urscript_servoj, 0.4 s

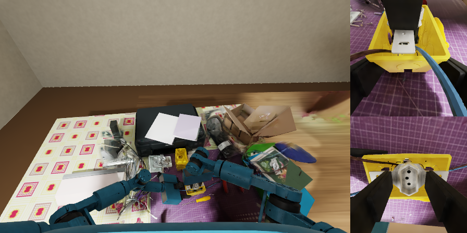R joints 137 -101 14 45 44 -74 -135, 464 -110 64, 2 1 -100, 21 -98 0, 40. L joints -109 -105 134 -37 -73 30 88, 450 -64 25, 15 -81 -57, -98 -19 2, 59. Torso joints 432. Base. Camera 60 1 933, 73 -1 -68, -1 -100 0
servoj([2.3971, -1.7697, 0.2468, 0.7868, 0.7643, -1.2970, -2.3525]) # right
rq_move(114) # right
servoj([-1.8978, -1.8376, 2.3353, -0.6392, -1.2755, 0.5249, 1.5391]) # left
rq_move(46) # left
set_torso([0.432])
set_base([0.000, 0.000, 0.0000])

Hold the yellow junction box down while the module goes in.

servoj([2.4085, -1.7490, 0.2613, 0.8710, 0.7635, -1.3666, -2.3275]) # right
rq_move(96) # right
servoj([-1.8978, -1.8375, 2.3353, -0.6392, -1.2755, 0.5248, 1.5410]) # left
rq_move(0) # left
set_base([0.000, 0.000, 0.0004])
